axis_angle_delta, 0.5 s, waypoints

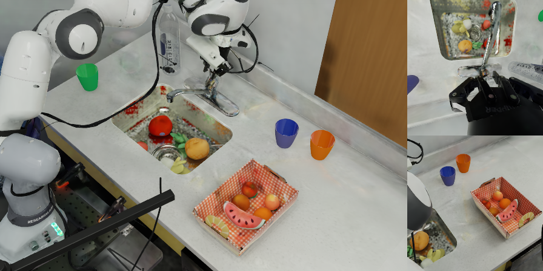R 690 -45 157, -6 24 -97, 7 97 24, 35. Camera -265 -872 1288, 49 44 -75, 67 -74 0

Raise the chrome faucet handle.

position: 0.4 -0.1 0.0; rotation: 0.56 -0.66 0.51 1.1; gripper: 7.4
